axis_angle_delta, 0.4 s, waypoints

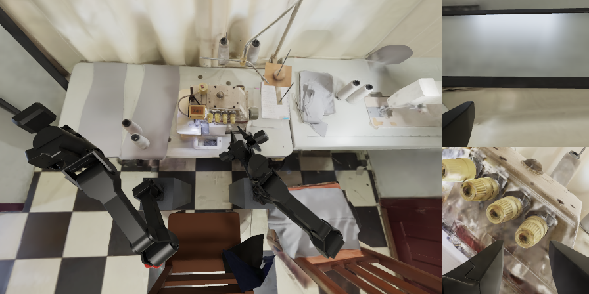R 230 -102 182, 93 34 -17, 38 -78 50, 28. L 187 443 351, 54 83 -11, 21 -1 98, 71. Camera -3 -11 812, 26 -5 -96, 0 -100 5

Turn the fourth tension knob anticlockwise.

right position: 2.0 0.6 -0.1; rotation: 0.47 -0.69 -0.55 4.0; gripper: 2.8
left position: 0.0 0.0 0.0; rotation: -0.64 0.77 -0.02 0.1; gripper: 7.0
